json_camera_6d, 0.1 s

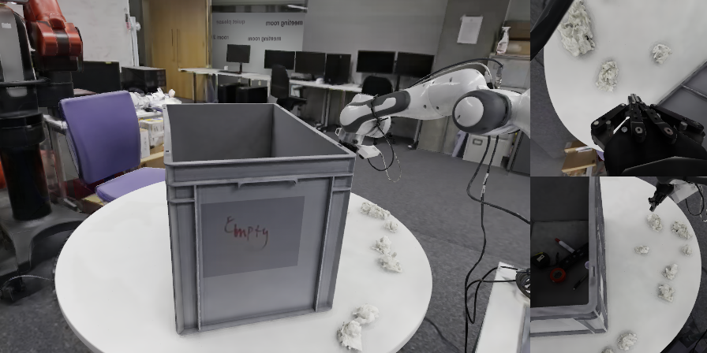R 270 22 1361, -26 91 33, -58 13 -81, 0. Camera 649, 5 -93 -37
{"arm": {"position": [0.270, 0.022, 1.361], "rotation": [0.777, 0.394, -0.492, -0.576, 0.128, -0.807], "gripper": 0.000}}

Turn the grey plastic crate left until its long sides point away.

{"arm": {"position": [0.233, 0.037, 1.331], "rotation": [0.823, 0.459, -0.333, -0.410, 0.077, -0.909], "gripper": 0.000}}
